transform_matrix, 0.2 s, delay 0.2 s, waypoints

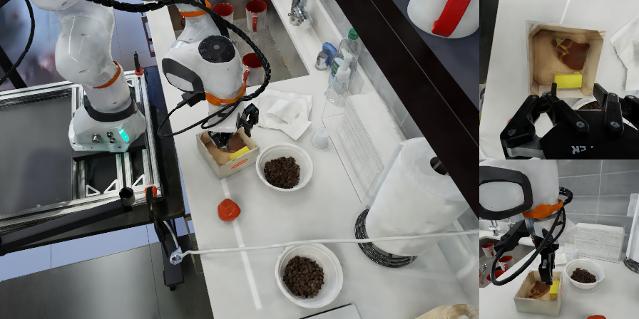R 314 -186 90, 12 5 -99, 92 38 13, 65. Camera 181 -791 942, 12 53 -84, 97 -22 0
matrix: -0.380 0.918 0.115 0.314 0.925 0.376 0.053 -0.186 0.005 0.127 -0.992 0.090; gripper: 0.065

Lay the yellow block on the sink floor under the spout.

matrix: -0.378 0.918 0.118 0.317 0.926 0.376 0.044 -0.190 -0.004 0.125 -0.992 0.087
